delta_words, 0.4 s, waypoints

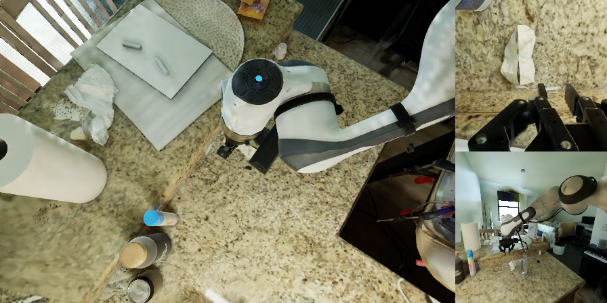R 17 669 213, -6 100 5, -57 0 -82, 30. Camera 821, 0 96 27, 100 0 0

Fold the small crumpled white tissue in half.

R right 0 tipaway 0
